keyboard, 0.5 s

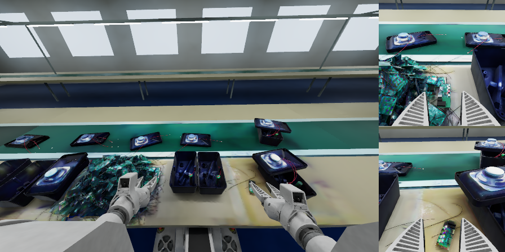R 318 538 289, 6 52 85, 100 0 -7, 59. L -207 529 320, 1 57 82, 100 -3 1, 56. Base. Camera 654, -1 56 83, 100 2 0

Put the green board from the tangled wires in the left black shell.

R> d3 f9 s3 k1 L> d1 f12 s3 k1 j1
